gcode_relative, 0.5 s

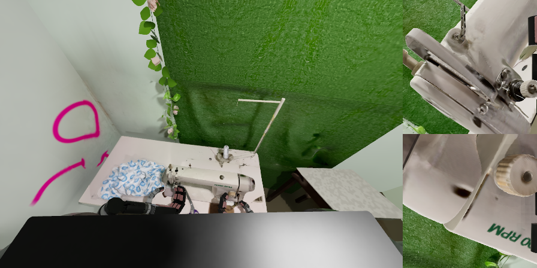R 332 -206 113, 59 11 -80, 41 81 41, 62, tips -27 91 162, -16 158 183, -23 181 160, -26 193 127. L 398 194 129, 62 18 -76, -18 98 9, 59, tips -24 -97 159, -17 -164 174, -25 -185 150, -30 -196 117. Base. Camera 109 1 972, 65 -1 -76, -1 -100 0

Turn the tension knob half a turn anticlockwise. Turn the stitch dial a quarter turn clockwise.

T1 G91 G1 X-1.9 Y-11.7 Z5.2 A-0.1 B0.0 C-0.1 S60.5
T1 M100 (index) 8.2 7.0 6.0
T1 M100 (middle) 7.8 7.5 5.9
T1 M100 (ring) -0.7 -0.9 -0.7
T2 G91 G1 X0.9 Y5.1 Z8.7 A0.0 B-0.1 C0.0 S58.0
T2 M100 (index) 5.4 -5.1 3.6
T2 M100 (middle) 4.6 -4.5 2.9
T2 M100 (ring) -0.8 1.2 -0.8
M100 (base) 0.3 -0.2 0.0
